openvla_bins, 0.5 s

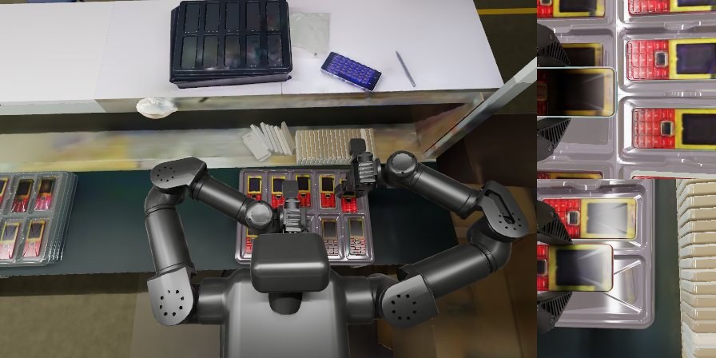R 293 57 1076, 1 35 94, 100 1 -2, 55. L 81 175 1031, 1 36 93, 100 0 -2, 60. Camera 1144, -1 -35 -94

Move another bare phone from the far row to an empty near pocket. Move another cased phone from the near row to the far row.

102 149 117 128 128 128 101 76 106 137 128 127 127 102
